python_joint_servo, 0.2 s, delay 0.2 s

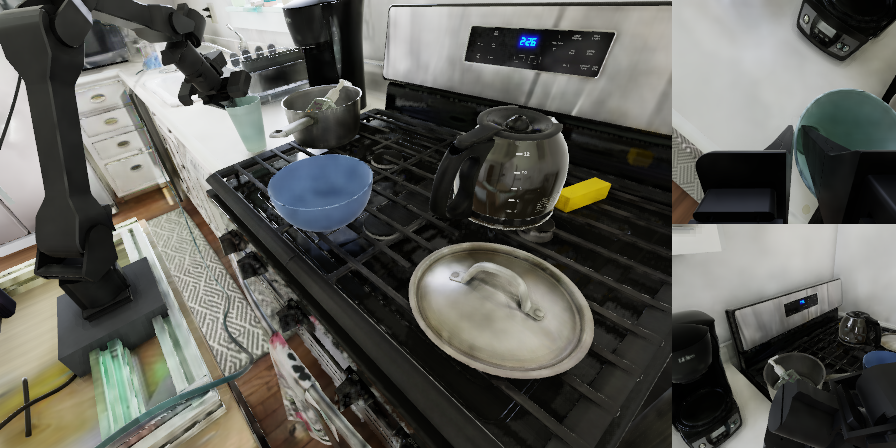R joints 45 118 99 -39 9 3, 388 350 114, 48 26 -84, 61 -78 11, 6. Camera 125 -503 367, 41 67 -61, 80 -59 -11
arm.servo_j([0.785, 2.068, 1.733, -0.684, 0.157, 0.044])
arm.gripper.move(0.006)

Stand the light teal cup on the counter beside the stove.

arm.servo_j([0.785, 2.067, 1.704, -0.654, 0.158, 0.044])
arm.gripper.move(0.000)
